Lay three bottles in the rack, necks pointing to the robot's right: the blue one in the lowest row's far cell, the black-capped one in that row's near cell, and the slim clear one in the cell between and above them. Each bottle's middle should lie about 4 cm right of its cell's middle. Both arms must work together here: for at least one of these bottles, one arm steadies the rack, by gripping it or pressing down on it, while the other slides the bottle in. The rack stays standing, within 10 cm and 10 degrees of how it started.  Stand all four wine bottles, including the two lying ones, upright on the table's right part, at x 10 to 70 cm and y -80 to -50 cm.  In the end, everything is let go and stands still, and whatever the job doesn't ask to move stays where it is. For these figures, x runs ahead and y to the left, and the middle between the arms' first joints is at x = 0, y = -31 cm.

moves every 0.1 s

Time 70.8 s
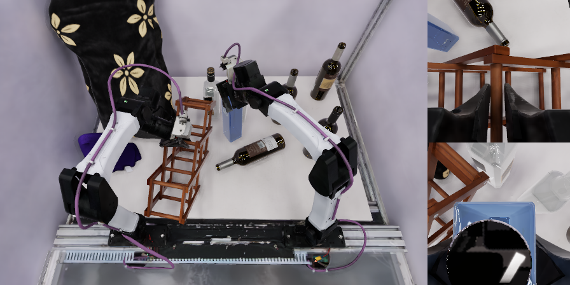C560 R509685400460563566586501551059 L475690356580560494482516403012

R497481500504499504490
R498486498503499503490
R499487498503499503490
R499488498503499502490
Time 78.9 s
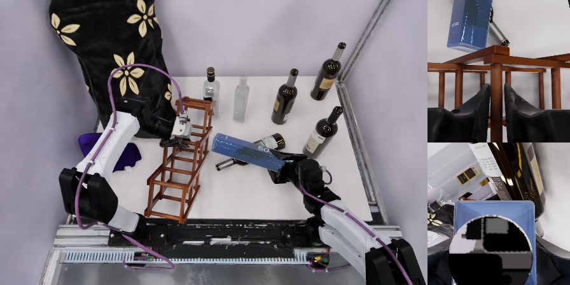C560 R546717358470547583479582446060 L475690356580560494482516403012

R502508497497500498490
R502508497497500498490
R504507494494500497490
R505506490492499496490
R506498489491499495490
R506490489490498495490
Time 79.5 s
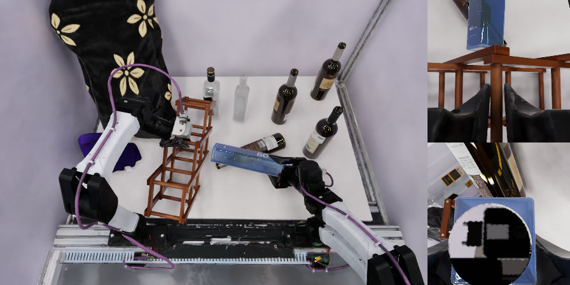C560 R547724351470559575486575436060 L475690356580560494482516403012

R510460499497500496490
R509419515509501500490
R504407531518504505490
R495403542527504511490
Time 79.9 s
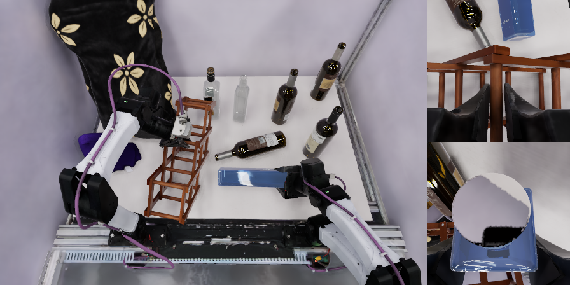C560 R554728342479579558500559420060 L475690356580560494482516403012

R488416543528503515490
R486421543529504517490
R484417548531504518490
R484417548532504518490
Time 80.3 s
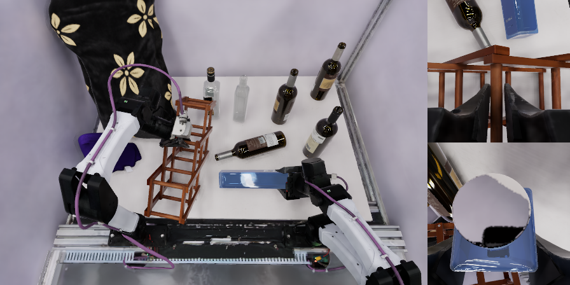C560 R554728341480580556501558418060 L475690356580560494482516403012

R484418548531504518490
R484422546530504517490
R484432542527503516490
R491427540525498506490
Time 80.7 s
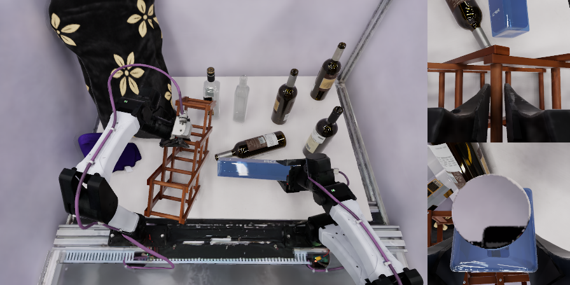C560 R553717346476572565495566425060 L475690356580560494482516403012

R500420538525494496490
R502431534522495494490
R505440532521493488490
R506455527516491483490
